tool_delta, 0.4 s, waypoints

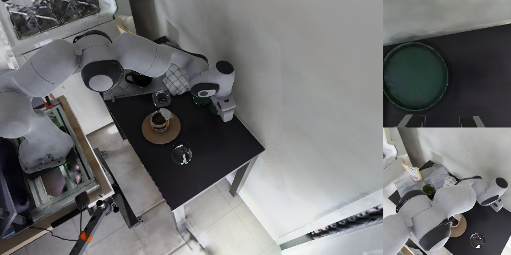R 117 1028 694, -2 100 1, 38 2 -92, 26. Camera 1097, 0 87 50, 100 0 0

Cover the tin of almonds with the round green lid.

R524502552498501497501
